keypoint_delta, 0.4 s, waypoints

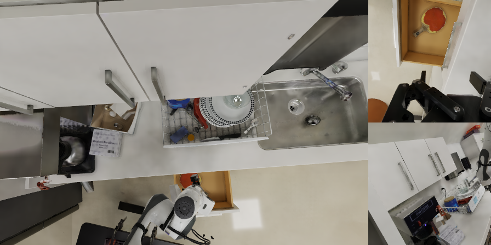R 83 1015 -163, 22 97 2, -20 3 98, 84. Camera 1167, 1 99 16, 100 -1 0

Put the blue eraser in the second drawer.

R418483641522499513464504501
